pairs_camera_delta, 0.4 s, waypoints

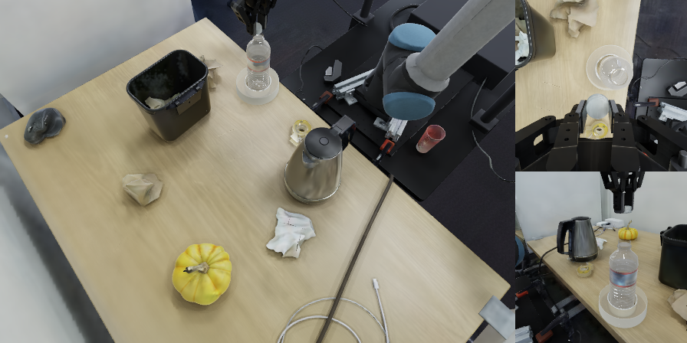R -1 -338 753, -1 45 89, 70 -63 32, 25. Camera 780, 0 -45 -89

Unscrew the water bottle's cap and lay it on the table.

position x=-79 y=+124 z=+29 rotation rx=-0.3 ry=+3.1 rz=+5.6 grip=-25
